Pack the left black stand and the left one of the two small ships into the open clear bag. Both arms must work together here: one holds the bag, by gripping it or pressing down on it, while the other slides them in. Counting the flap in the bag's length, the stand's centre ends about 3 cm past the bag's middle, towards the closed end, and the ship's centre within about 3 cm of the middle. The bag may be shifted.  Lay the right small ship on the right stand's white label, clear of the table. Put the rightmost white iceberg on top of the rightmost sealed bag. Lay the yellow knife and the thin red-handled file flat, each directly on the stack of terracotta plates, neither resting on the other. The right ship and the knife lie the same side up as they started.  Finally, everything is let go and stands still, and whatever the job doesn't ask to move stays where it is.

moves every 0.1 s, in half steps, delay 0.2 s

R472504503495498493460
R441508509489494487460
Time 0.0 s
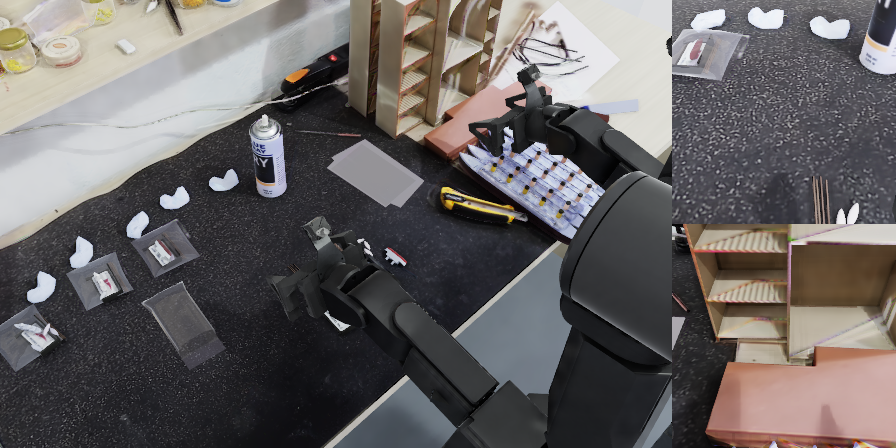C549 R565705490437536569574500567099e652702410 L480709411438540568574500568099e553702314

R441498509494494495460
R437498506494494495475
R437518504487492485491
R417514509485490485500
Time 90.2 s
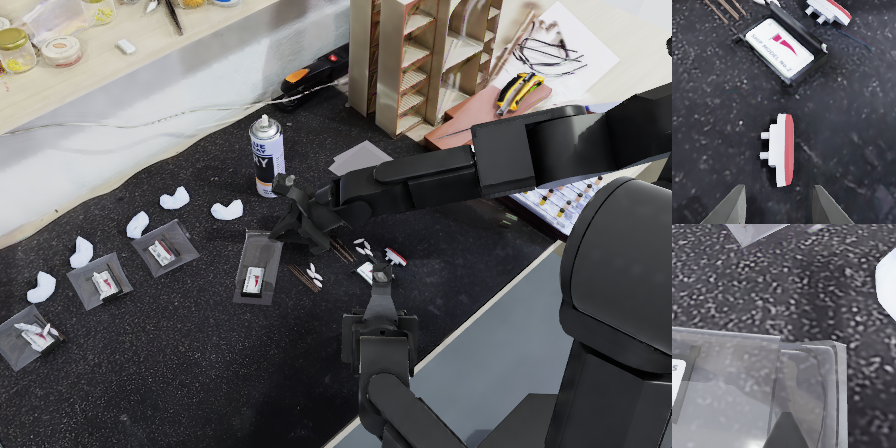C549 R468728437419559500500501600000e579671444 L511723392502566575600500497029e544690287

R506510503 L494510522
R506510503 L496506518
R508510503 L494504520
R508510503 L494504520
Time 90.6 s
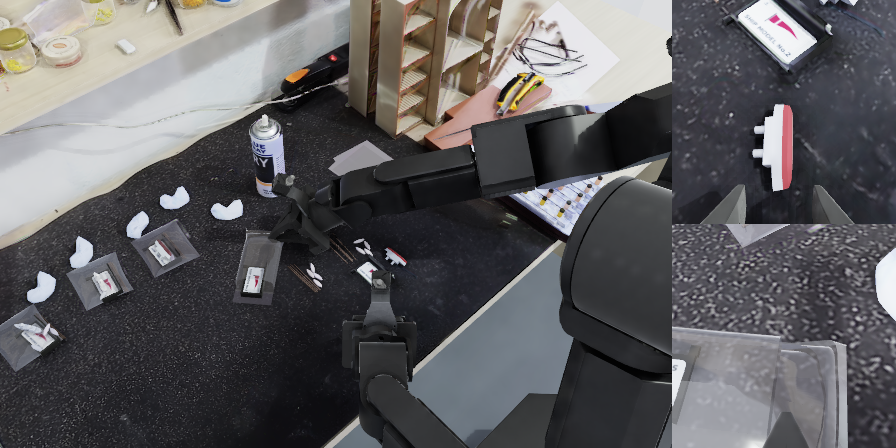C549 R468728437419559500500501600000e579671444 L511727394502566575600499497029e544691289

R506510501 L496504520
R504508498 L498504520
R506510501 L496500520
R506510503 L494494518
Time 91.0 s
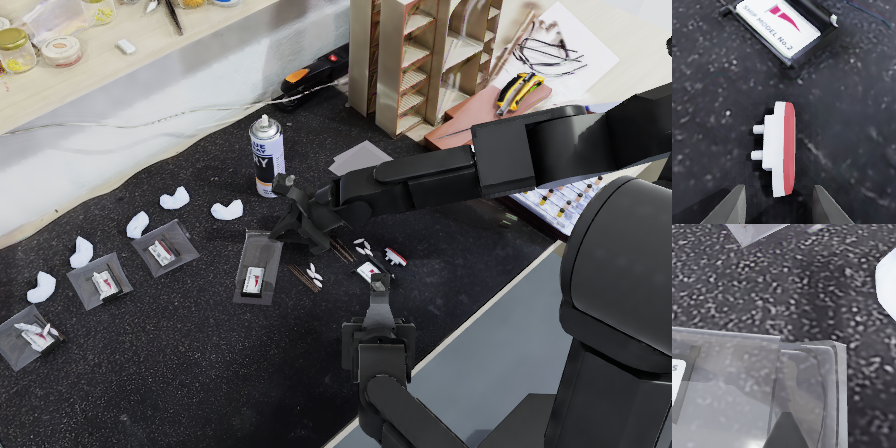C549 R468728437419559500500501600000e579671444 L511730395502566575600500497029e544691290

R506510503 L495492514
R506510503 L495492512
R508510503 L495492514
R506510503 L497494510
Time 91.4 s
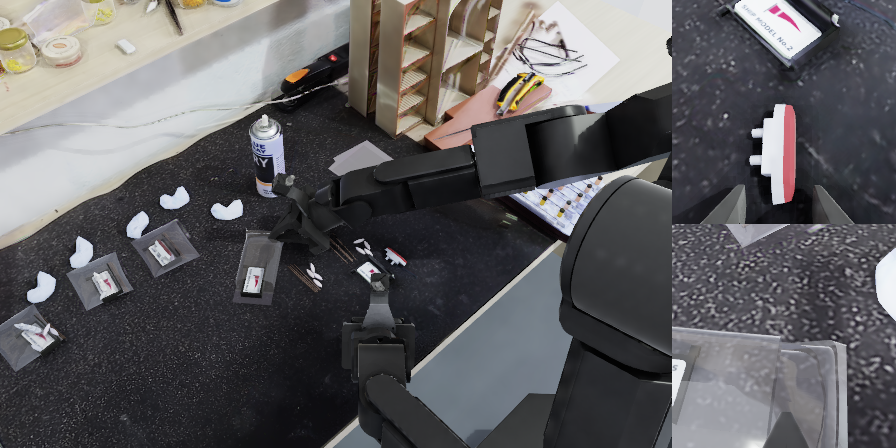C549 R468728437419559500500501600000e579671444 L511730395502565576600500497029e544692291

R506510501 L499494506
R506510501
R506510503
R506510501
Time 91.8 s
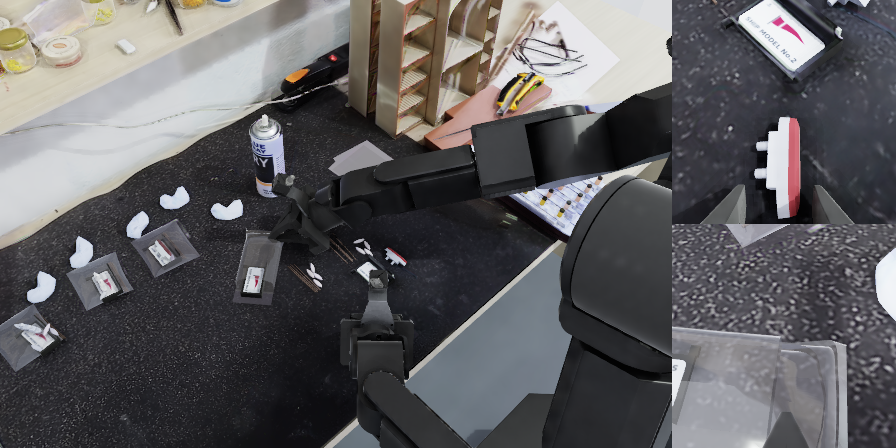C549 R468728437419559500500501600000e579671444 L511729397502565576600500497029e544692292

R506510503
R508510503 L500498502502500500495
R506510503 L500498502502500500495
R506510501 L500500500500500500495
R506510501 L500500500500500500495
R506510503 L500500500500500500495
R506510503 L498500500500500500495
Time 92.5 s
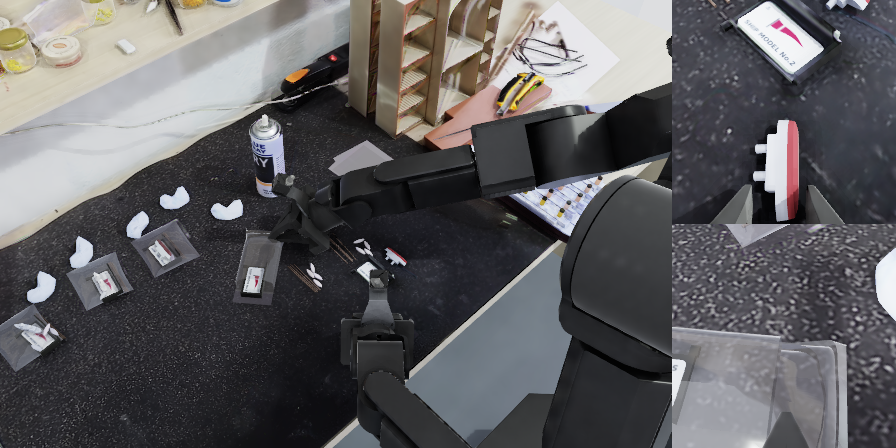C549 R468728437419559500500501600000e579671444 L511729397502564577600500497020e544692292

R506510503 L500500500500500500495
R506510503 L498500500500500500495
R508510503 L498500500500500500495
R508510503 L498500500500500500495
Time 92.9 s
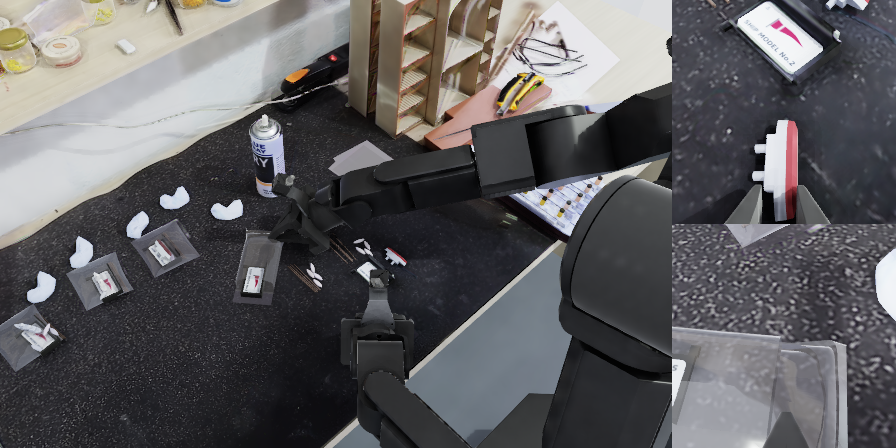C549 R468728437419559500500501600000e579671444 L511729397502564577600500497013e544692292

R506510501
R504510498
R506510501
R508510503 L494470499
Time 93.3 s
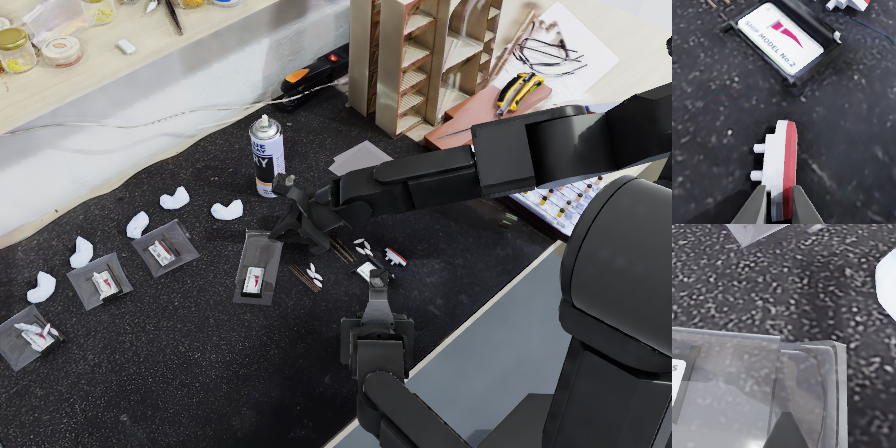C549 R468728437419559500500501600000e579671444 L511729397502564577600500497011e543692292

R506510503 L488440497
R506510499 L456444498499502506500
R506510501 L424460495497502510500
R506510501 L409478490493502507500
R506510501 L413498484492502503500
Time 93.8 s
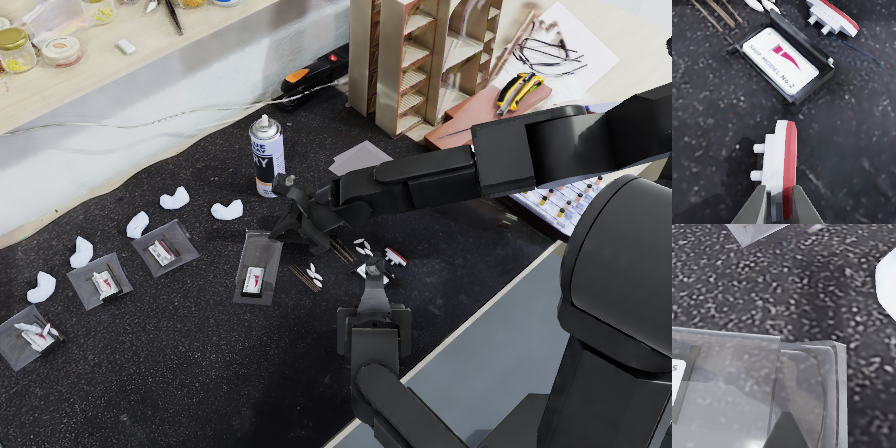C549 R468728437419559500500501600000e579671444 L506721398504565576600499495011e538691293

R506510501 L415508482490500501500
R506510501 L413508482490500501500
R506510501 L441506487492500501500
R506510503 L443506485492500501500
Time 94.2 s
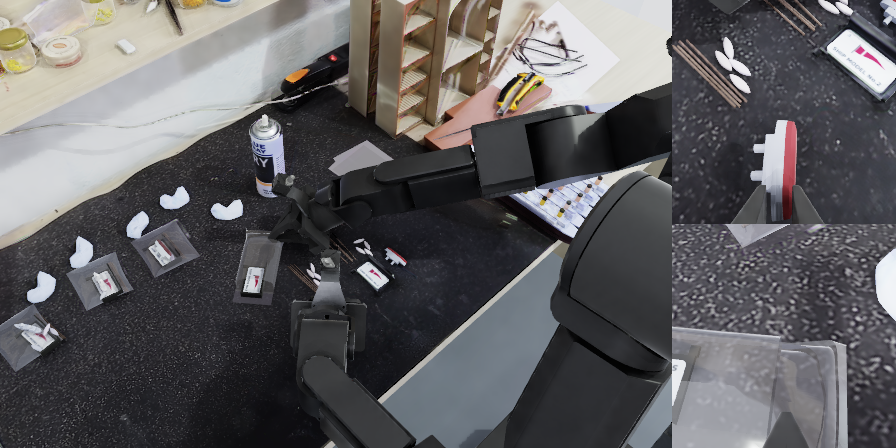C549 R468728437419559500500501600000e579671444 L491720396505568573600500493011e526687295

R506510503 L441508487492502499500
R508510503 L415506484490500501500
R508510503 L437502486494498501500
R506510501 L445506487492500499500
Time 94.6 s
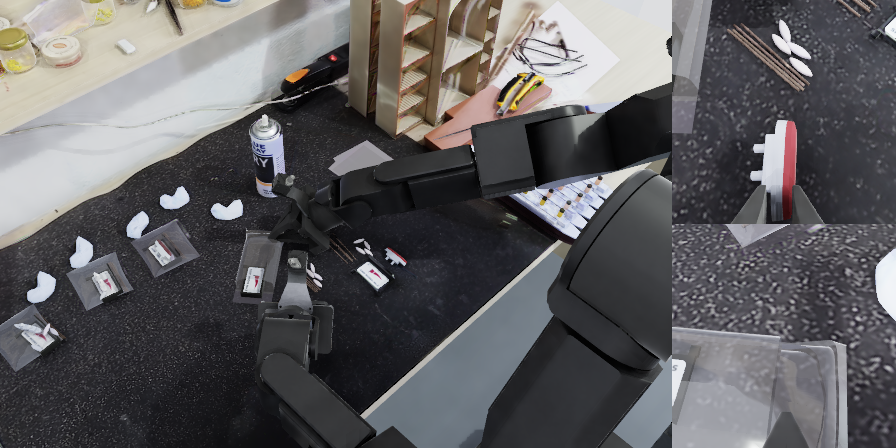C549 R468728437419559500500501600000e579671444 L479720395506571570600500491011e517684297

R504508498 L445510489492504499500
R506508501 L425506487492500501500
R506510503 L437500486494498501500
R506510501 L465520493492498499500
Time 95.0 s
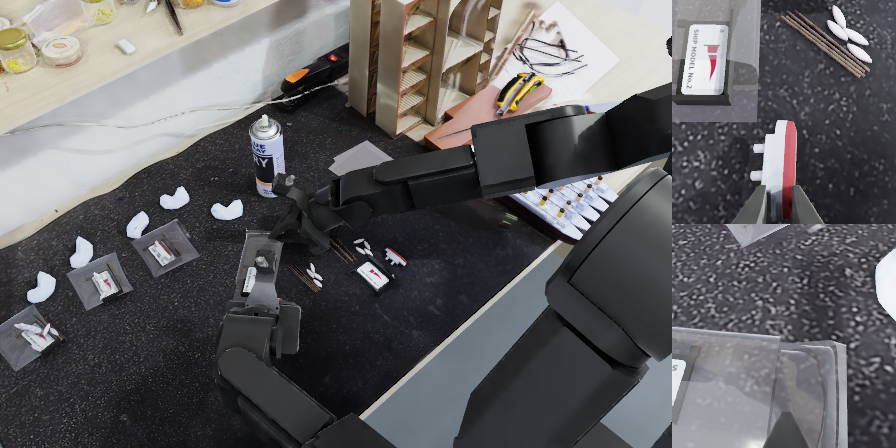C549 R468728437419559500500501600000e579671444 L468720395507573568599500490011e509680301

R506510501 L482534502494500499500
R506510503 L487528511
R506510501 L491522513
R506510503 L499518510
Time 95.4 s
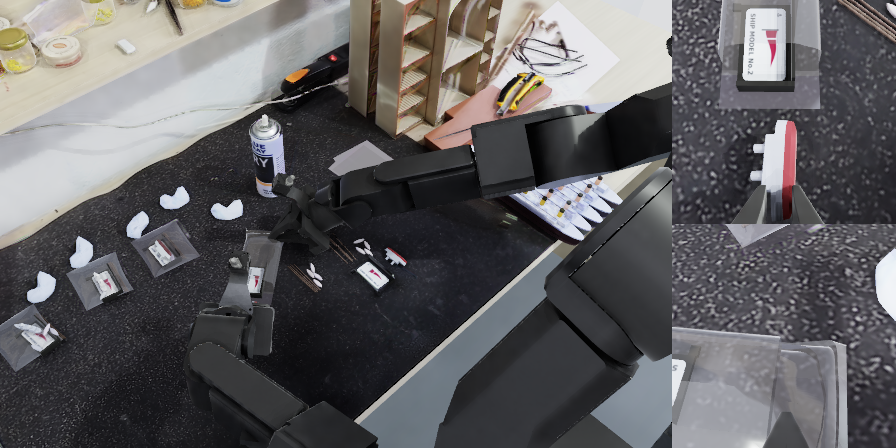C549 R468728437419559500500501600000e579671444 L462723395506575566599501490011e504678304

R506510501 L505514509
R506510503 L505512511
R508510503 L505510516
R506510503 L504508518
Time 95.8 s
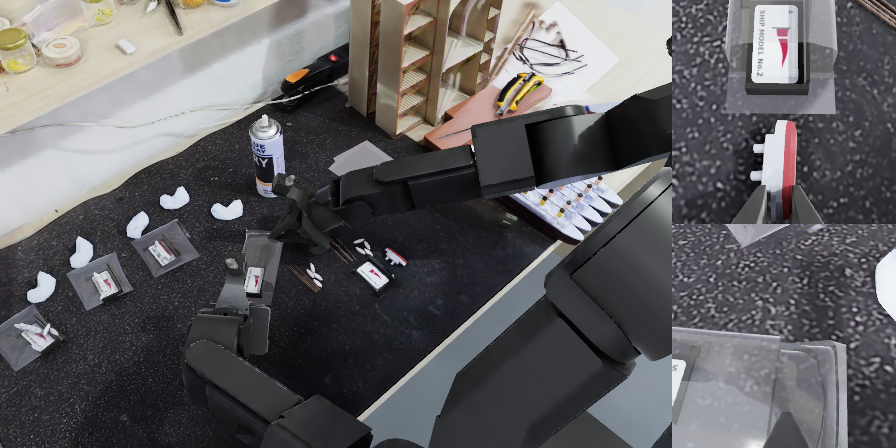C549 R468728437419559500500501600000e579671444 L462726396507575566599500490011e503678307

R506510501 L505510514
R506510501 L503508510
R506510503 L504508504
R506510501 L502506502
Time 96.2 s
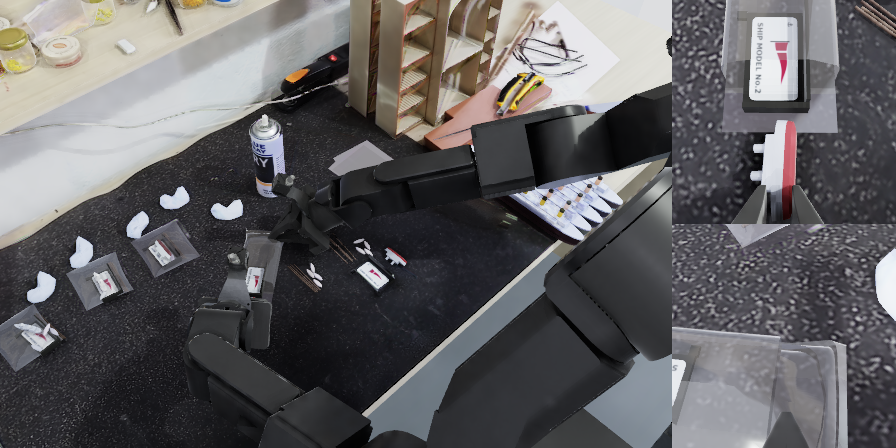C549 R468728437419559500500501600000e579671444 L462726399507575566599500490011e503679309

R506510503 L502504500
R506510503 L502504500
R506510503 L502504502
R508510503 L504504500
R508510503
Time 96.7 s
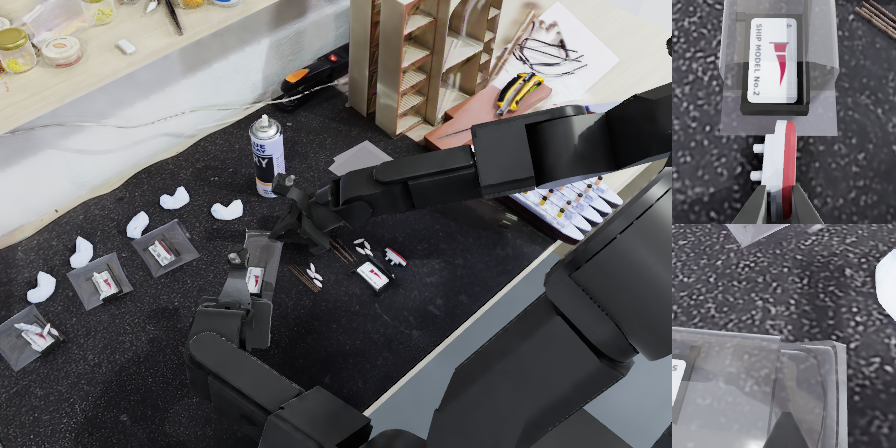C549 R468728437419559500500501600000e579671444 L462727399507575566599500490011e503679309

R506510501
R504508498
R506510501
R506510503 L503500506498494500500
R506510503 L505502511498490500500
R506510503 L511496517504494500500
R508510503 L511496513
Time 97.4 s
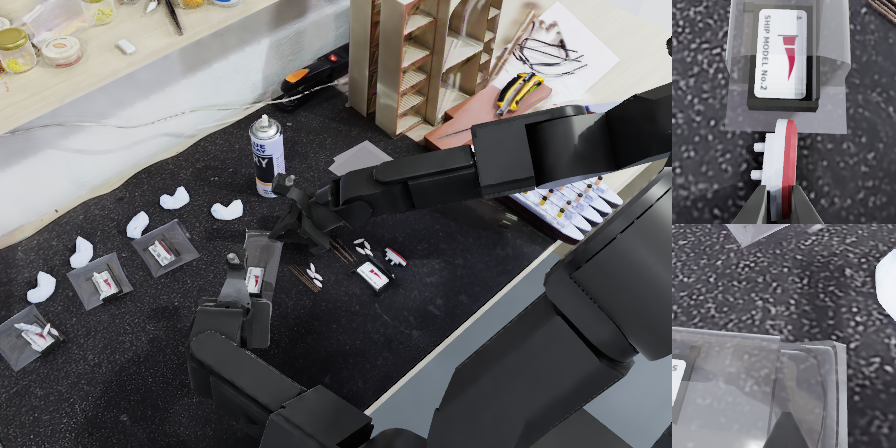C549 R468728437419559500500501600000e579671444 L461728401504576564600500494010e504679310

R506510503 L505498507
R506510501 L501496506
R506510501 L501494510
R506510503 L503496514
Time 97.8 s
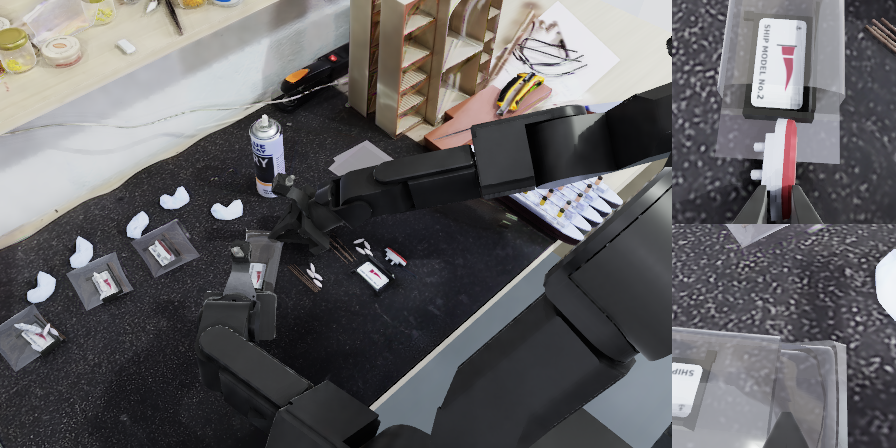C549 R468728437419559500500501600000e579671444 L463728403504576565600499495010e505681311

R506510501 L505498514
R506510503 L502496518
R506510503 L500494518
R506510503 L497494516
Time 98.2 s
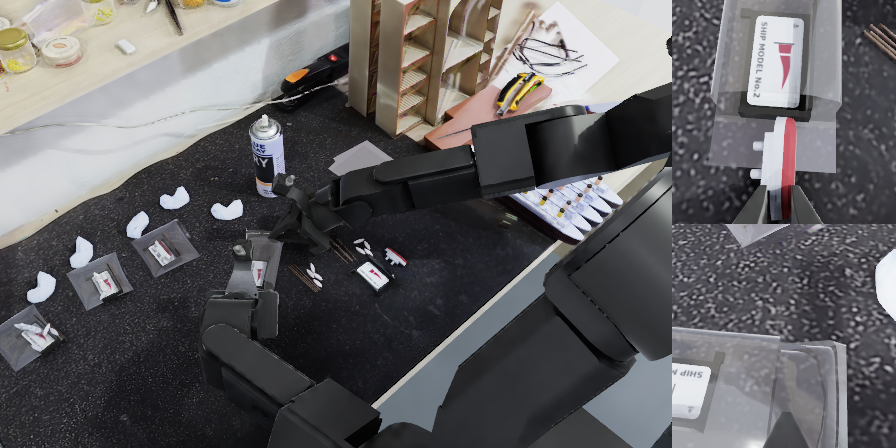C549 R468728437419559500500501600000e579671444 L463728404504575565600499495010e505681312

R508510503 L499496516
R508510503 L499498514
R506510501 L499500512
R504508498 L499500512
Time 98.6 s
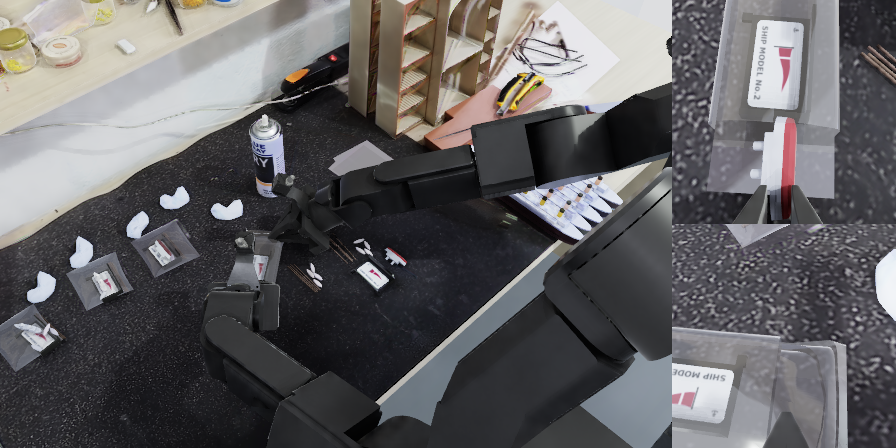C549 R468728437419559500500501600000e579671444 L464727408504575566600500495010e505682315

R506510501 L497500514
R506510501 L497500512
R506510503 L499500512
R506510501 L499502512
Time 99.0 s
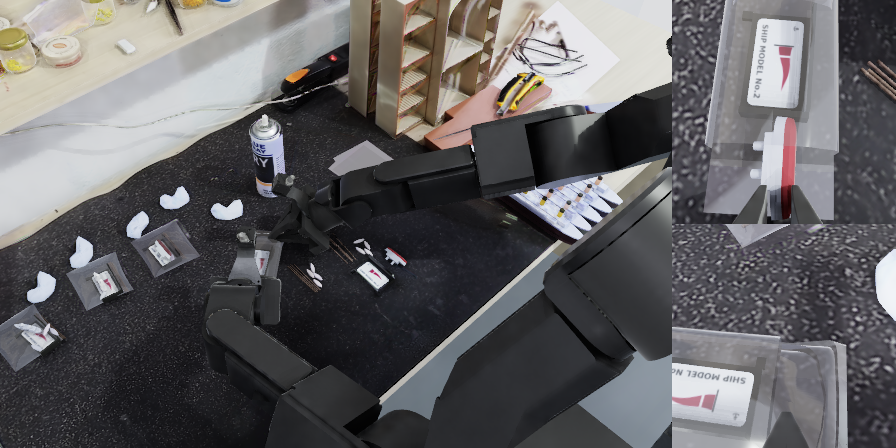C549 R468728437419559500500501600000e579671444 L464727410504575566600500495010e505682317

R508510503 L499500512
R506510503 L497498508
R506508501 L496500502
R506510501 L496500500
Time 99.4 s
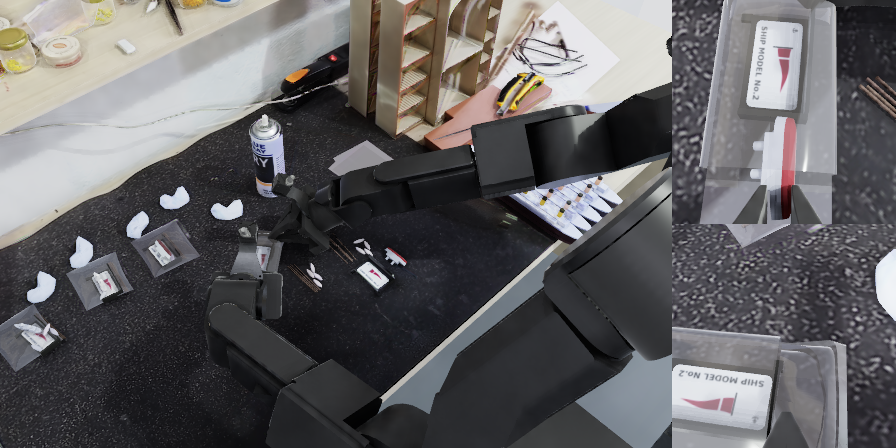C549 R468728437419559500500501600000e579671444 L464727412504575566600500495010e505683318

R506510501 L496500502
R506510501
R506510501
R506510501
R506510501
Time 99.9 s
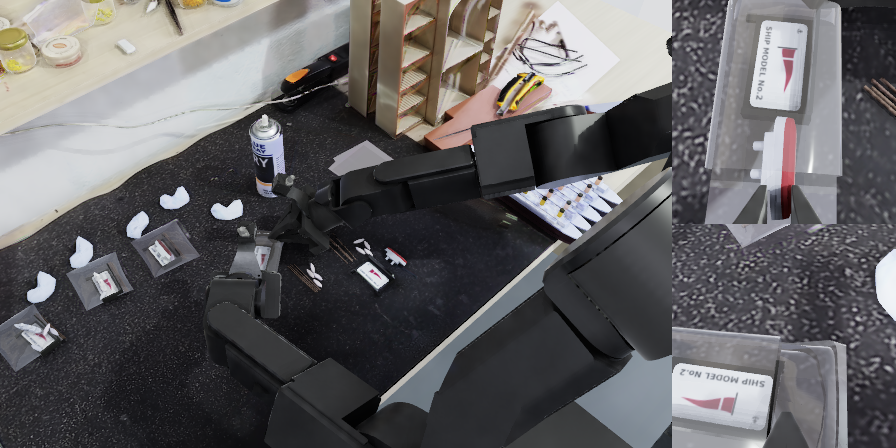C549 R468728437419559500500501600000e579671444 L464727412503575566600500495010e504682318

R504492500
R502474500
R500454496
R496438500
R495444514499498508500
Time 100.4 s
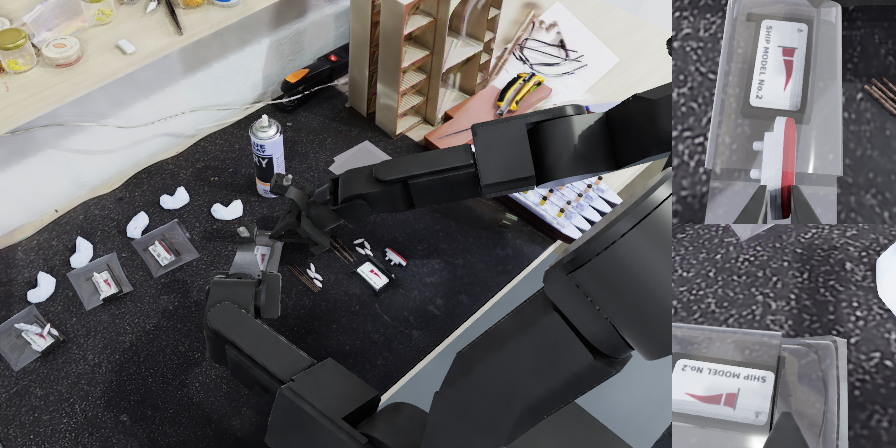C549 R469726437422562501501500600000e580671445 L464727412504575566600500495010e504682318

R495456530499498508500
R497468552499500506500
R496470562499502506500
R486484549499504506500
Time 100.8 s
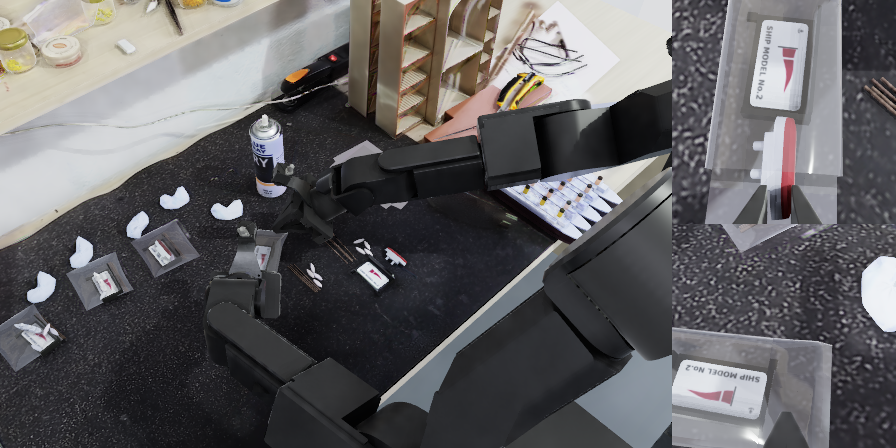C549 R470722440422562499499500600000e581670448 L464727412503575566600500495010e504682318

R477496532
R482500518e476476500
R484486499e484482501
R495490491
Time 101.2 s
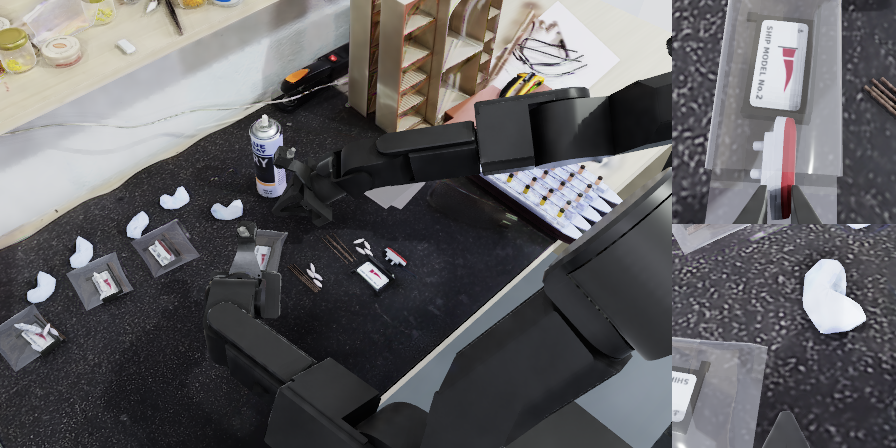C549 R470723448421561501501500600000e581668451 L464727412503575566600500495010e504682318

R503502492
R503502492
R505508486
R505508486
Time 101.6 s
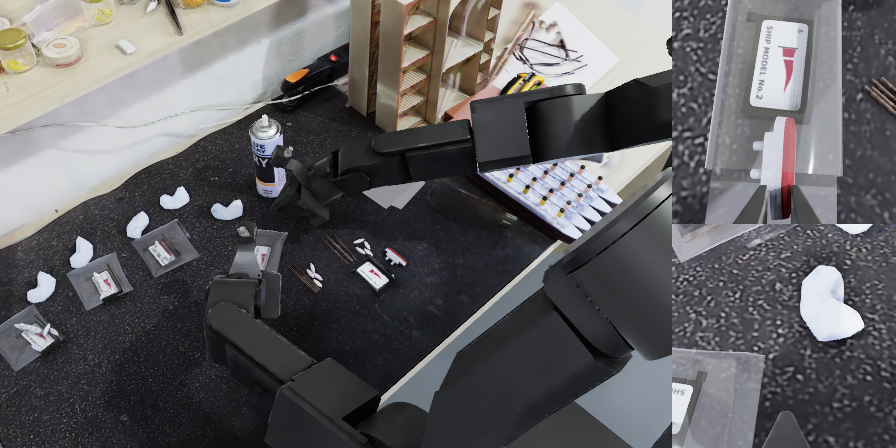C549 R469723448421561501501499600000e579666450 L464727412503575566600500495010e504682318

R507510489
R505506492
R506506497
R508510497
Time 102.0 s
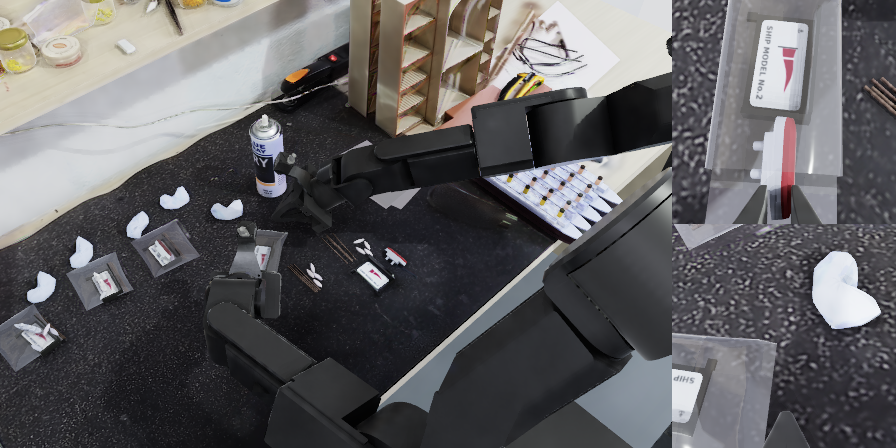C549 R470726446420560500501500600000e580668450 L464727412503575566600500495010e504682318

R508512497
R508508501
R506502503
R504498504
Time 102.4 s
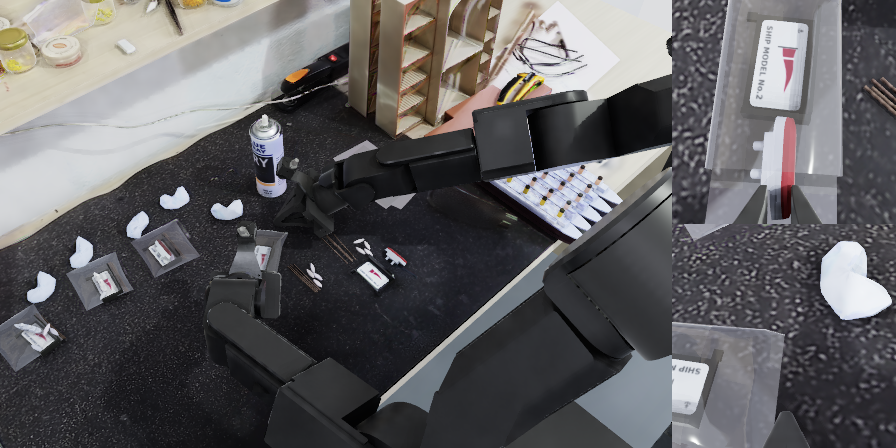C549 R471728446420560500501501600000e580668449 L464727412503575566600500495010e504682318

hold
hold
hold
hold
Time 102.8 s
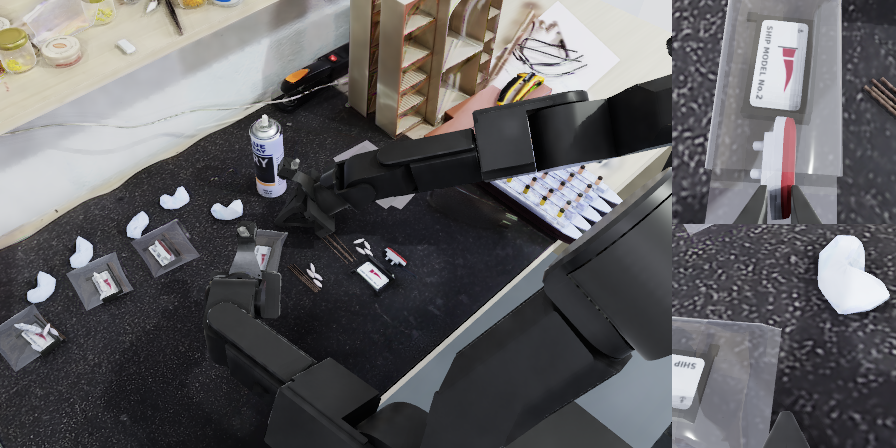C549 R471728446420560500501500600000e581668449 L464727412504575566600500495010e504682318

R498496496
R495492493
R495492493
R496494496
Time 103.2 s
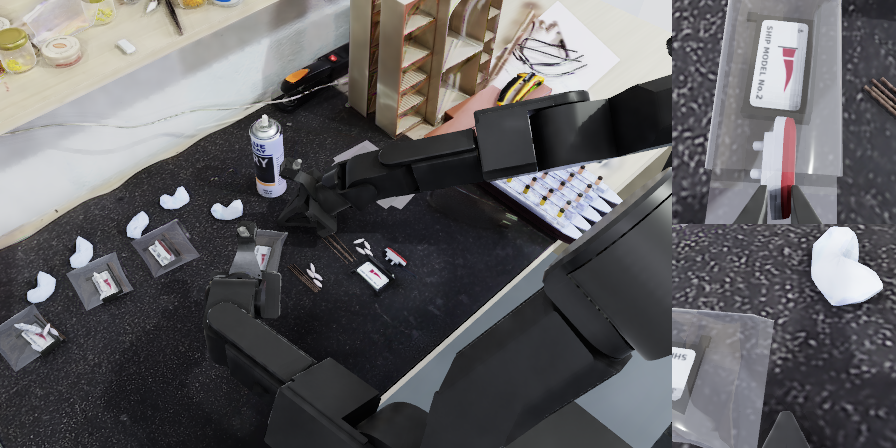C549 R472728447420560501501500600000e581669450 L464727412503575566600500495010e504682318

R496496496
R498496498
hold
hold
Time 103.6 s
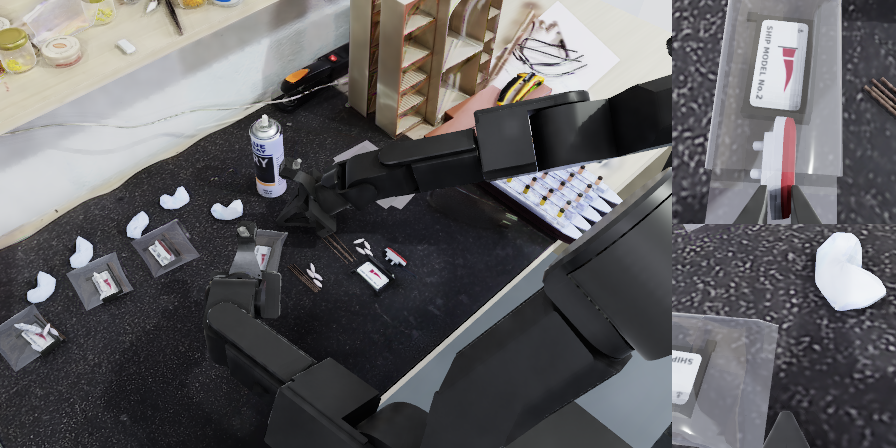C549 R471728446420560500501500600000e581669450 L464727412503575566600500495010e504682318

hold
hold
L499500506504500500500
L501502514508500499500
L503504516508500499500
